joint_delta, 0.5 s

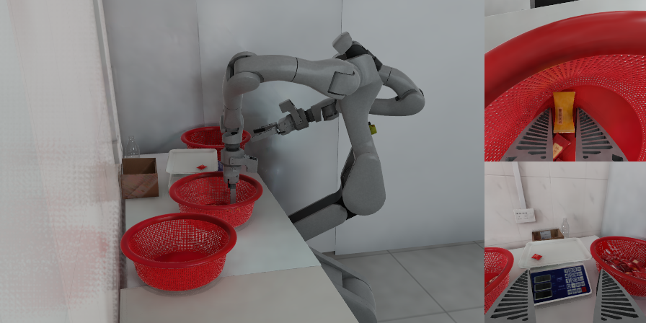R joints -144 4 8 -166 4 -24 8, 350 -246 222, 92 3 -38, 3 -100 -1, 119. L joints -35 22 138 -109 -2 0 -46, 394 70 25, 0 0 -100, -18 98 0, 43. Camera 100 1841 868, 14 -93 -34, -99 -14 0

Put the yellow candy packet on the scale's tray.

L501504500503499495503490
